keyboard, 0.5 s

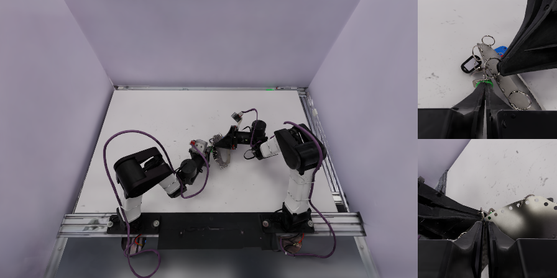R 41 764 437, -99 8 14, 16 73 67, 2. L 4 776 418, 44 7 89, 89 -15 -43, 3. Camera 854, 0 86 52, 100 0 0

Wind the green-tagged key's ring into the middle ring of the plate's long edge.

R> x2 L> a2 r2 s3 x3
